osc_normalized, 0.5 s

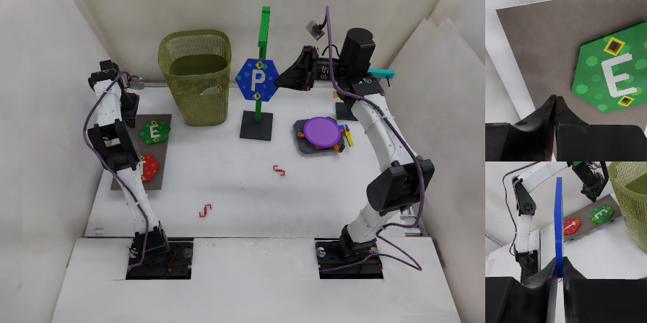R 365 -56 416, 14 99 -3, 88 -14 -45, 6. L 462 457 103, 25 0 -97, -13 -99 -4, 0. Camera -190 44 943, 50 -1 -87, -1 -100 0

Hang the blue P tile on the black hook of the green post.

[-0.006, -0.003, 0.004, 0.003, -0.005, 0.014, 1.00, 0.000, 0.000, 0.000, 0.000, 0.000, 0.000, 1.00]
